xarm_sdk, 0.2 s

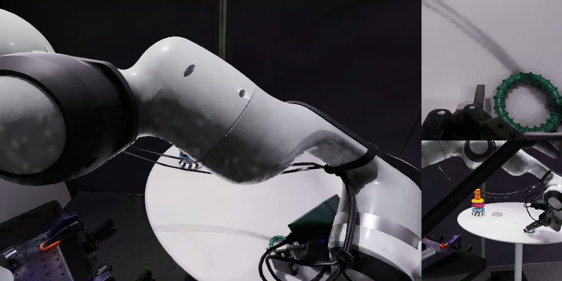R 548 -341 13, 16 75 -64, 98 -21 -1, 78. Camera 180 -472 501, 61 63 -48, 71 -70 -1
arm.set_servo_cartesian([548.0, -341.1, 12.6, -178.9, -50.0, 76.9])
arm.set_gripper_position(760)

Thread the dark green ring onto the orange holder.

arm.set_servo_cartesian([549.5, -342.0, 10.8, -179.5, -49.9, 77.3])
arm.set_gripper_position(369)
